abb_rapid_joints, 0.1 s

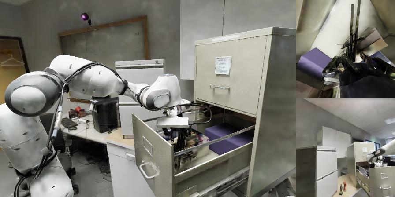R joints -14 -10 -18 -124 -2 127 -42, 471 -297 281, 20 -8 -98, -18 98 -12, 61. Camera -175 -548 681, 81 53 -25, 54 -84 -5
MoveAbsJ [-13.6,-10.0,-18.4,-123.7,-1.6,127.0,-42.2], vmax, fine, tool0;
g_MoveTo 61.2;

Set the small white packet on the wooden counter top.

MoveAbsJ [-13.6,-8.8,-18.8,-123.1,-0.6,127.7,-43.1], vmax, fine, tool0;
g_MoveTo 21.4;
